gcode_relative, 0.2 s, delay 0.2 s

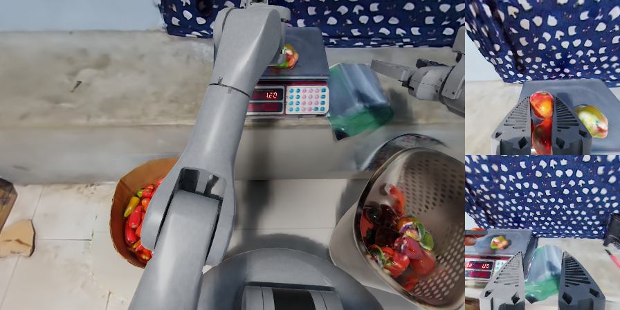R 719 -221 685, 85 11 -52, 12 -99 -2, 101. L 862 138 630, 78 10 -62, 7 -99 -7, 59. Base. Camera 237 140 1117, 46 3 -89, 6 -100 0

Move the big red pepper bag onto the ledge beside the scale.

T1 G91 G1 X0.0 Y0.0 Z0.0 A0.0 B0.0 C0.0 S102.2
T2 G91 G1 X0.5 Y0.3 Z1.8 A0.0 B0.0 C0.0 S51.4
